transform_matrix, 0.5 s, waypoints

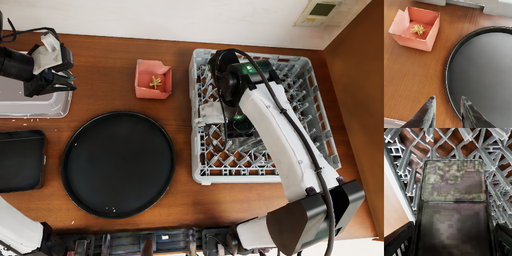R 306 -232 208, 11 -36 -93, 99 2 11, 73. L 384 205 241, 19 -64 -74, -97 -25 -3, 24. Camera 48 -12 760, 39 -15 -91, -3 -99 15
right matrix: 0.019 0.993 0.114 0.306 0.933 0.023 -0.358 -0.232 -0.358 0.114 -0.927 0.208; gripper: 0.073
left matrix: 0.167 -0.967 0.192 0.384 -0.725 -0.252 -0.640 0.205 0.668 -0.032 -0.744 0.241; gripper: 0.024

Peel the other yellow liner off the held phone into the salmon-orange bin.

right matrix: 0.001 1.000 0.002 0.314 0.912 0.000 -0.410 -0.236 -0.410 0.002 -0.912 0.203; gripper: 0.053
left matrix: 0.166 -0.967 0.193 0.384 -0.726 -0.252 -0.640 0.205 0.668 -0.033 -0.744 0.241; gripper: 0.025
